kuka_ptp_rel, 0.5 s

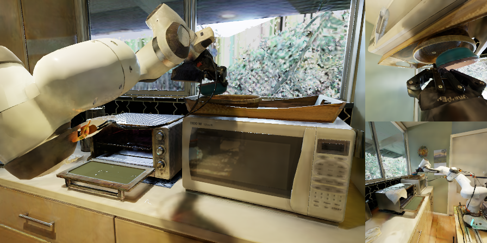R joints -62 61 93 -59 -93 123 35, 823 -340 423, 72 -36 -60, 47 88 4, 9. Camera 27 -604 434, 86 47 -18, 48 -88 -1

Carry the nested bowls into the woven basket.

PTP_REL {A1 4.37, A2 1.19, A3 -1.00, A4 6.67, A5 -0.26, A6 0.21, A7 -2.94}
GRIP(0.1)
